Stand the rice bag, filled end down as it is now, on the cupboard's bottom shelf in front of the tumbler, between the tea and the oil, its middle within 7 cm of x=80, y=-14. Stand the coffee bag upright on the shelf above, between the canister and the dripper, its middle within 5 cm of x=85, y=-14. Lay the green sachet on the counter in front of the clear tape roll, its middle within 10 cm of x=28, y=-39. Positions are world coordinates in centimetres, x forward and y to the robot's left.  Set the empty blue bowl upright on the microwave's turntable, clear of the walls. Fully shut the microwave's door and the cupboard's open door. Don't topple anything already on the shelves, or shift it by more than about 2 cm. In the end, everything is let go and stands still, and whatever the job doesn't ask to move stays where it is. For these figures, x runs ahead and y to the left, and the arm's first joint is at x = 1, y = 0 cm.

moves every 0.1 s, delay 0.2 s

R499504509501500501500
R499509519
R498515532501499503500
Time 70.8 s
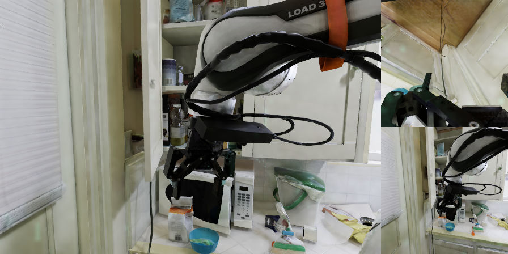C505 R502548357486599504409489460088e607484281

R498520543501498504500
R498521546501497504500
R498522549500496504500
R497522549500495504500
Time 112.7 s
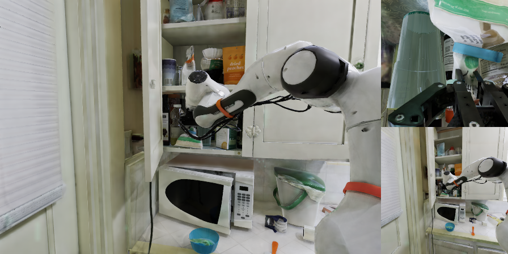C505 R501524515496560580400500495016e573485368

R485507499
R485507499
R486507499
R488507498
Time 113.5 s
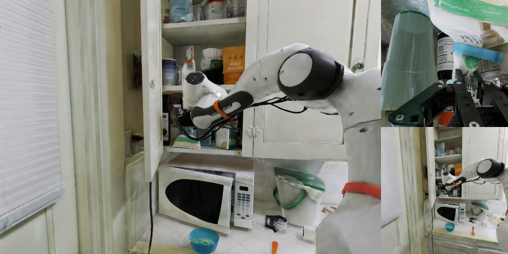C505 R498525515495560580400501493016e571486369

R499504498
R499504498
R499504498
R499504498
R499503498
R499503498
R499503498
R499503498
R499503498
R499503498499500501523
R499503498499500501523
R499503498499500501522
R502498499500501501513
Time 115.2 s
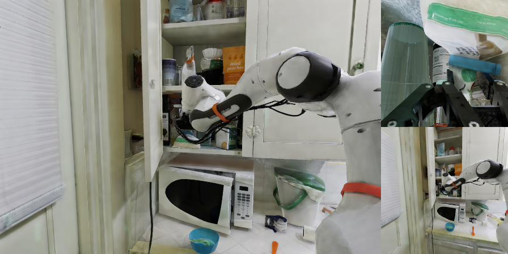C505 R496529515494561579400500492038e571487371

R505493498
R504498499
R503503499
R502505499
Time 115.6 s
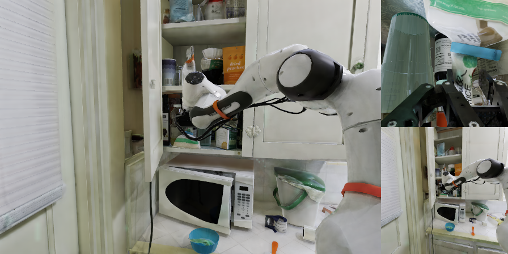C505 R497525515495560580400500493038e571486369

R501498489
R501490481
R501477467
R502467456
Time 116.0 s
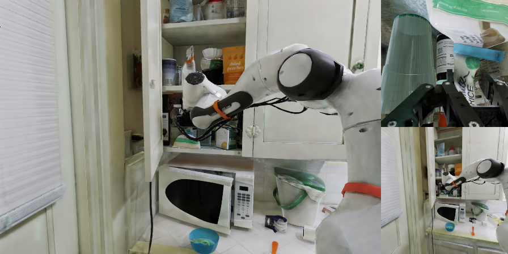C505 R498525514495560579400499494038e571484367

R502471449
R503479445500499497500
R503494445498500496500
R504505445497501496500
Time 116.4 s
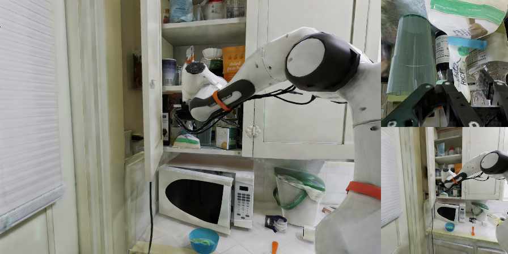C505 R497516500495561579400497496038e570478355

R504511447497501496500
R505514448496502496474
R505514448496502496474
R505513448496503496478
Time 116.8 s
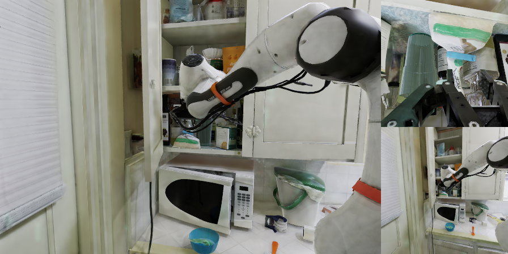C505 R498518487498564577400498499034e568473342

R505509460497502496488
R504509460497502496486
R503511458496502496488
R502513453495502496492
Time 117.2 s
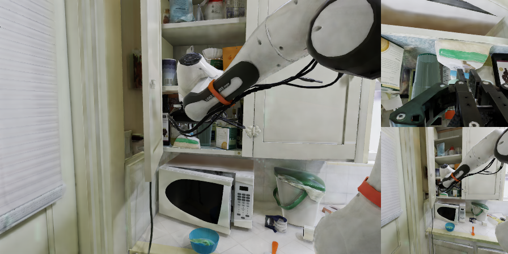C505 R499522474502567574400500503009e566471330

R501509462496501496500
R501508460496501495500
R502509459496502495500
R502512455495502495500
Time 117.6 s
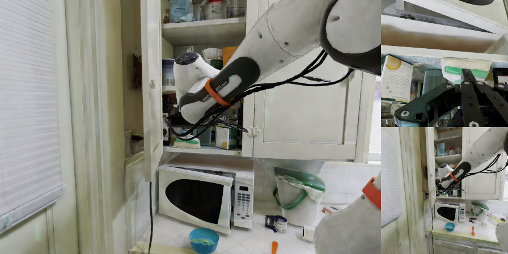C505 R501527461507571570400502508000e564471319

R500508463496501496500
R500508462496501497500
R500509460496501497500
R499511455495501497500
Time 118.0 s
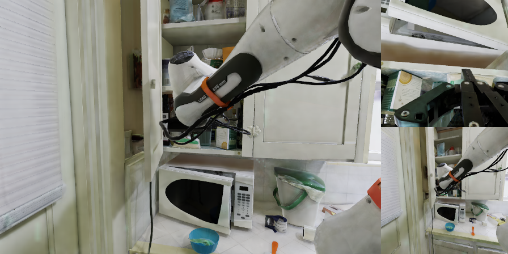C505 R501530451511573567401504512000e564471311

R498508463496500497500
R497508462497501497500
R497509460496501497500
R495512455496502497500
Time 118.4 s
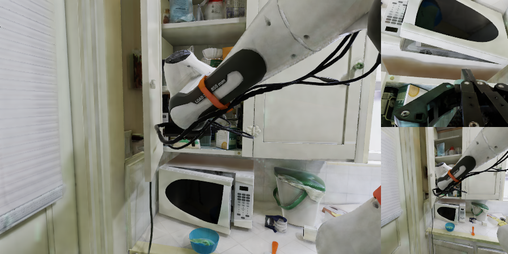C505 R502534440514576564401507515000e564473303

R494508463497501498500
R491508462497501498500
R489509460497502498500
R487512455496502498500
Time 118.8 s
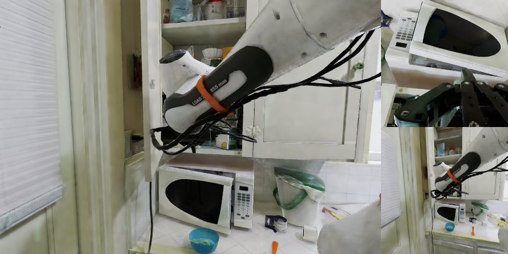C505 R502538428518578559402509518000e566474296

R487509464497501498500
R484508463498501498500
R481508462498501499500
R477510458497502499500e505502492
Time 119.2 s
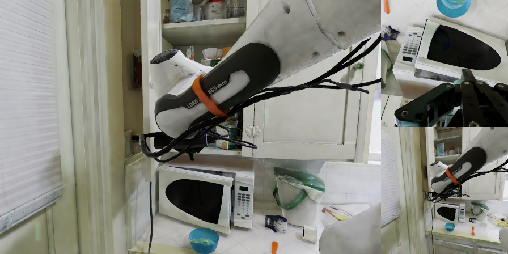C505 R501542418521580557403511520000e566476291

R480507466e504501496
R474506468498501500500
R469506468
R462507466498501501500
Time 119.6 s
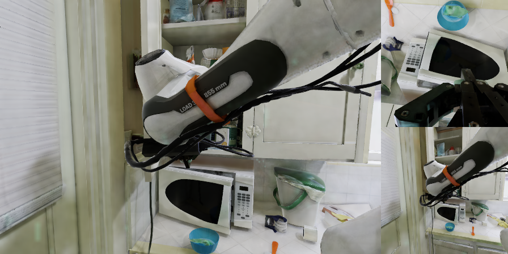C505 R497545407523581555403512523000e567477288

R466503472
R460500476499500502500
R454499480
R446499481499500503500
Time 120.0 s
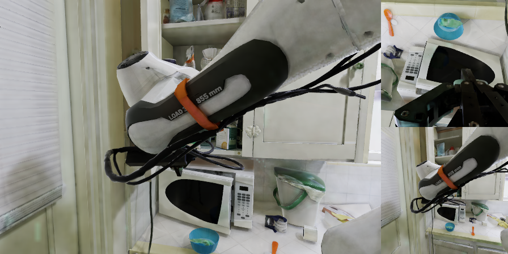C505 R489548398523581555404510525000e566478287

R453499487498500502500
R451497495498500503500
R447496501499500504500
R441494504500500504500
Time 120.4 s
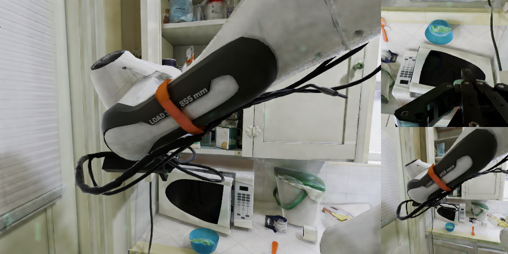C505 R480549393522581555404508526000e563478289

R451493504499499503500
R452491511499499504500
R451488518500499504500
R455488519500499504500
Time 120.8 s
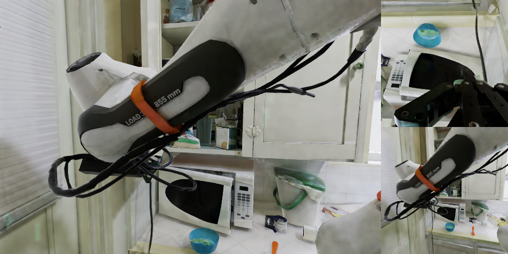C505 R467550394520580556404504527000e556477297

R462487525500499504500
R470485529499498504500
R486484527499498504500
R500484523500497504500
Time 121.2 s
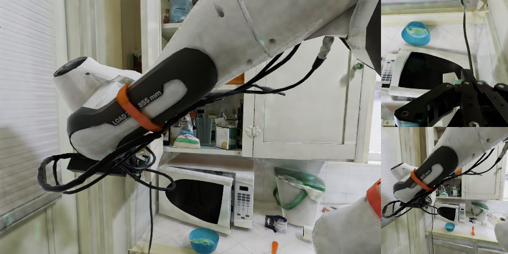C505 R460551401519580557404503529000e552476303

R512485517500496503500
R520489513500495503500
R529494510500494501500
R534496509501494500500
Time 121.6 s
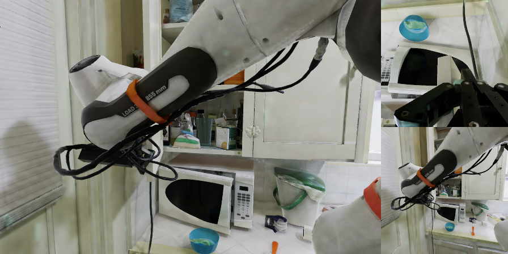C505 R466548407519581556405500531000e554475305

R534495510502494500500
R537494512503494500500
R539493513503494499500
R539494514503494499500
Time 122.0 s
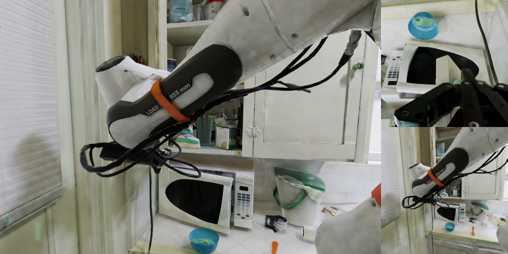C505 R477548409518581555405500531000e560474300

R540494515503493499500
R539494516503493500500
R537495515502493500500
R536495516502494499500
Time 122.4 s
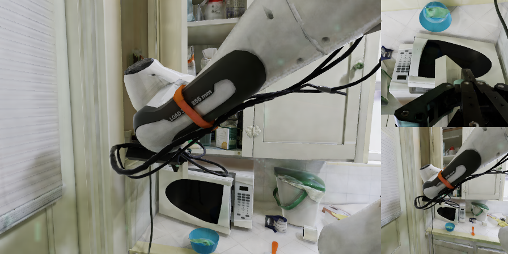C505 R492548414518580557405500530000e564476293

R535496517502494499500
R533497517502494499500
R532497519502493499500
R532497522501493499500
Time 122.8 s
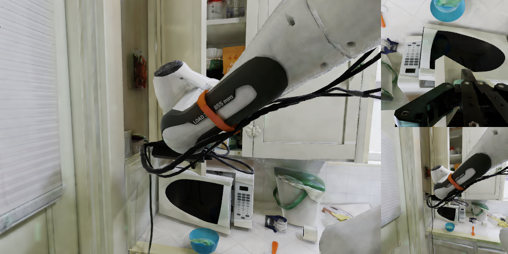C505 R505547420518579559405499530000e567477289

R530497523501493498500
R529498526501494498500
R528498530502494498500
R528497533503494497500
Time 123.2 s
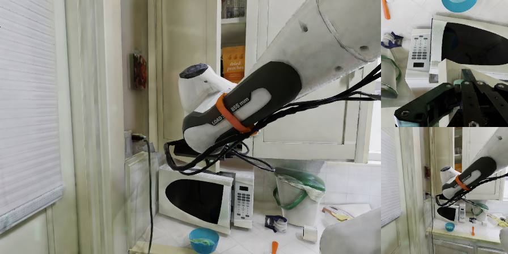C505 R519548427516579559404498529000e569477288

R529496537503494496500
R528497540503494496500
R525498541502494496500
R523499545501493496500
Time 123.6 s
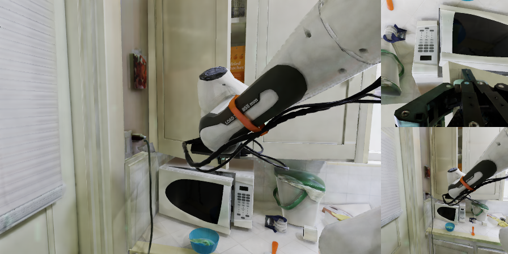C505 R528547434516578561404497529000e569476290

R521500547501493496500
R520499549501493496500
R517498552501494496500
R515497555501494497500
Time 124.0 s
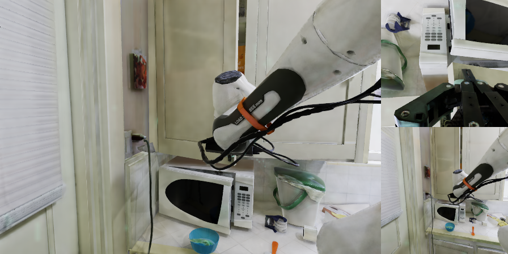C505 R539547445516577562404498528000e568474296

R513497557501494497500
R511497559501493497500
R510498561501493497500
R508498559501493497500
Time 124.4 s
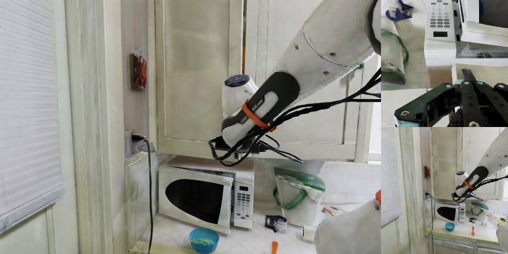C505 R546547455516576563404498528000e568472305

R505498557501493497500
R502498553501494497500
R500498547501494497500
R496498538501494498500
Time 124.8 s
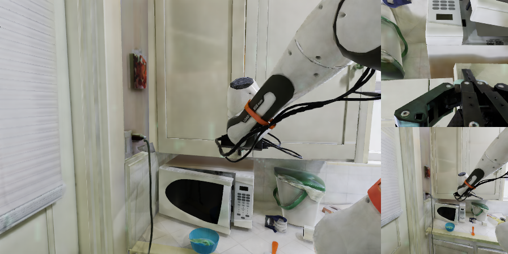C505 R551547467516576564404498527000e568470316

R494498534501494498500
R493498531501494497500
R493497529502494497500
R493497528502494497500
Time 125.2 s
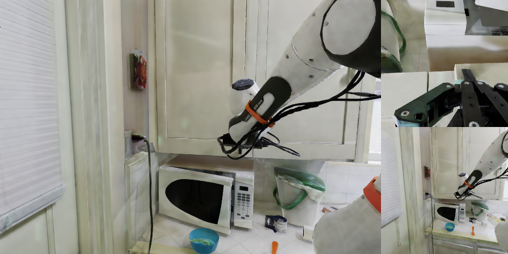C505 R553547473516576564404498526000e570470323

R493498527501495498500
R492498524501495498500
R491498524501495498500
R492498524501495498500
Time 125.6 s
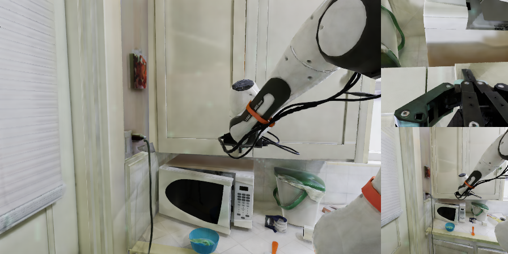C505 R554547477516575564403498526000e570470326

R492498522501495498500
R492498520501495497500
R491498518501495497500
R491498516501495497500
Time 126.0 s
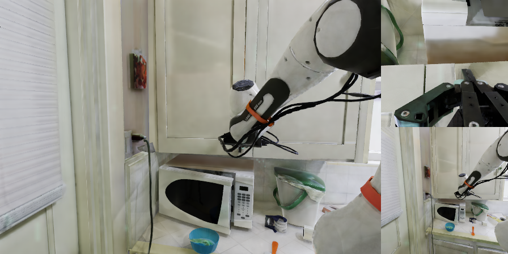C505 R554547478515575564403498526000e571470328

R491498515501495498500
R491498515501495498500
R492499513501496498500
R495499511501497499500
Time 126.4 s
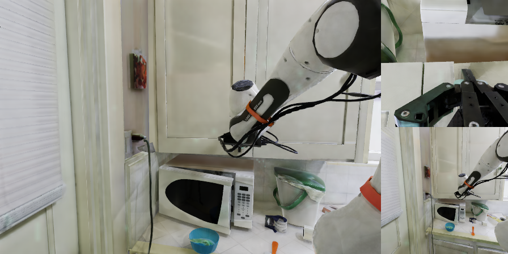C505 R553547480515575564403499524000e571470329

R497500507
R500499505
R501498505
R501498505
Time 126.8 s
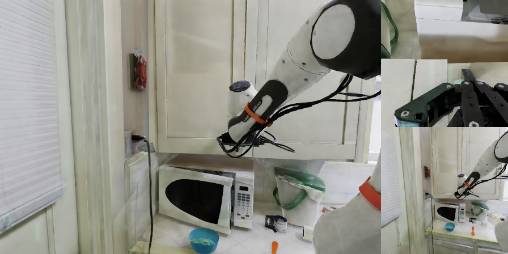C505 R551547481515575565402500522000e571470331

R501498505
R501498505
R501498505
R501498505
R501498505
R501498505
R501498505
R497500495500500500500
R494502485499500501500
R486510474497500501540
R480517463495501502540
R477523455493502502540
R476527451491503502540
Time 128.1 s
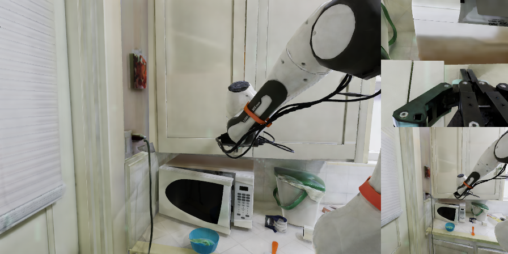C505 R547550479513576564402500520018e571470330

R477529450489505502540
R478531451488505503540
R484525459490505502533
R485527461490505502524
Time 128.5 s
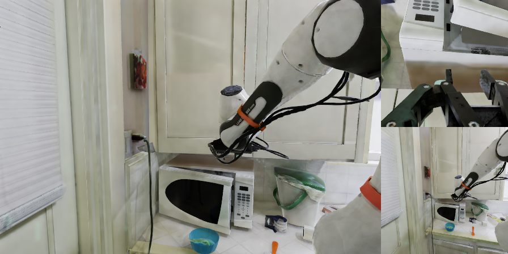C505 R540557471512581558402501519050e570470329

R485531462489506503514
R481536461487506503505
R484531466489505503500
R482534468488505503500
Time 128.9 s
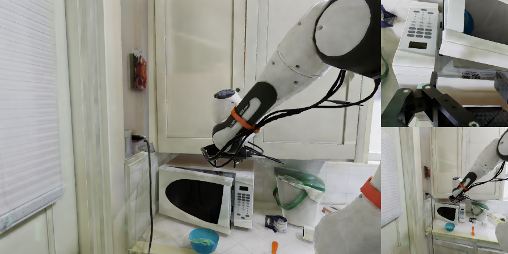C505 R534565464512586550402501521074e569470329

R482537469487505504500
R479542467485506504500
R483534472487505504500
R482535473487505504500
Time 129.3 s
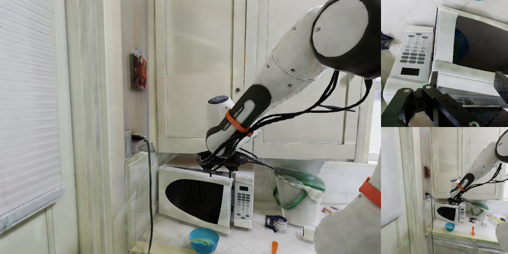C505 R528576457510591540402501522074e569471334

R481536475486505504500
R478540473484505504500
R481533477487505503500
R480535478487504503500
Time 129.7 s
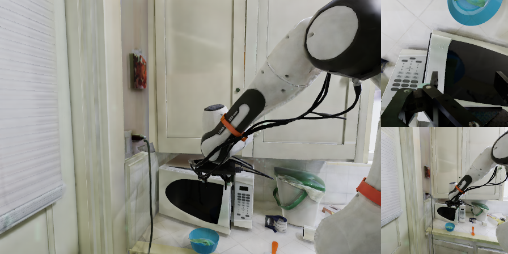C505 R523586453507595530403501522074e569472340

R480537478486504503500
R478542476485505504500
R482534478487505503500
R484534480488504503500
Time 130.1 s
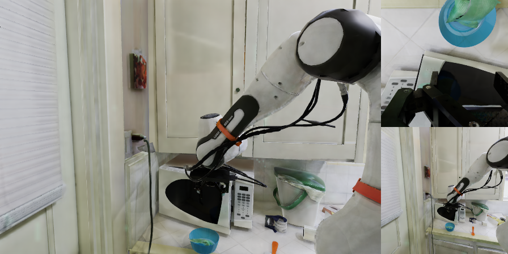C505 R519595450505598521403500523074e570474348

R486531481489504502500
R487528481490504501500
R488525482491504501500
R490521483492504500500
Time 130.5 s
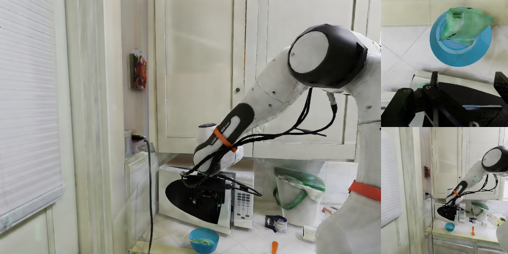C505 R514606448501599513403498523074e571478357

R494515485493504500500
R496512486495504499500
R498510486496504499500
R498510486496503498500
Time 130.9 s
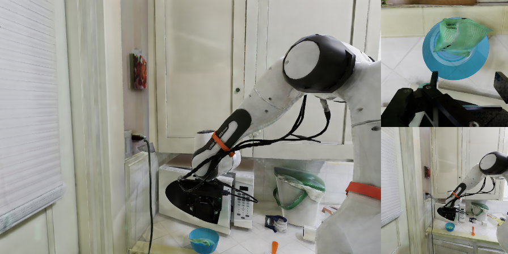C505 R512611447500600509403498524074e571480361

R499510487497503498500
R499511488497503498500
R500511489497503498500
R501508490498503498500
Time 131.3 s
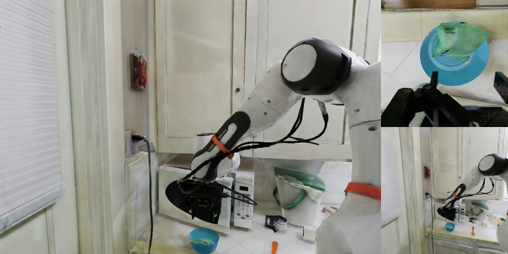C505 R512613446499600507403498524074e571481363

R501505490499503498500
R501503491499503497500
R501501491499502497500
R502501491499502497500
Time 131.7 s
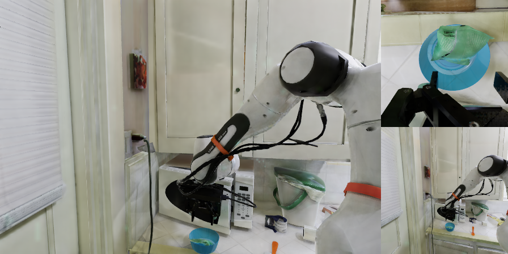C505 R511614446499600505403498525074e571482364

R503501491499502497500
R503501491499502497500
R504500492
R504499493
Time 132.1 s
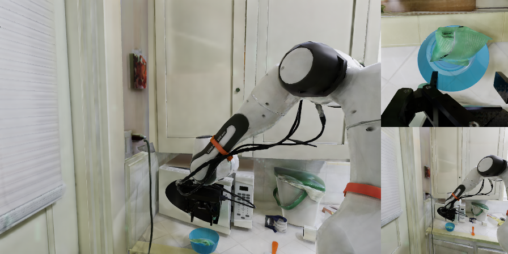C505 R511615445500600505403498526074e570482364

R505498496
R505497497
R504497498
R503497498
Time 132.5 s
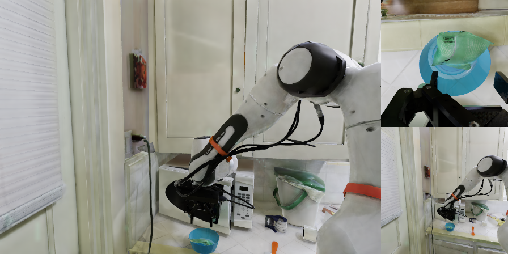C505 R511615444501600504404500527074e570482364

R501498498
hold
hold
hold
